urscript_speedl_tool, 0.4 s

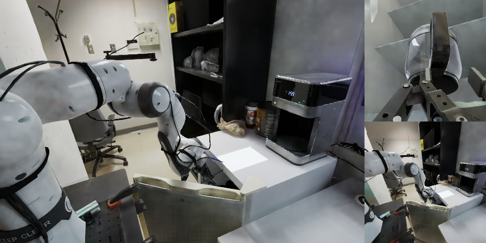R 123 719 772, 57 82 -1, -2 2 100, 54. Camera 528, -3 41 91, 100 7 0

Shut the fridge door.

speedl(in_tool([0.012, -0.082, -0.144, -0.03, 0.27, -0.34]), a=5)
rq_move(108)
